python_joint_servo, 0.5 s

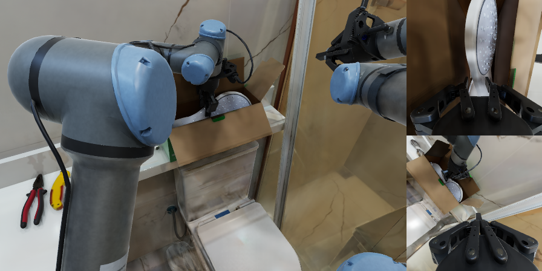R joints -97 -77 -124 -16 115 -73, 519 -390 392, 78 33 -54, 63 -35 69, 0. L joints -113 -125 -74 -62 96 49, 648 -82 143, 16 5 -99, -94 -31 -16, 46. Camera -123 -1 708, 74 -7 -67, -10 -100 0
right.servo_j([-1.697, -1.347, -2.162, -0.274, 2.003, -1.276])
right.gripper.move(0.000)
left.servo_j([-1.974, -2.190, -1.299, -1.090, 1.680, 0.849])
left.gripper.move(0.046)

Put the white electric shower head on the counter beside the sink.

left.servo_j([-1.976, -2.216, -1.266, -1.121, 1.664, 0.845])
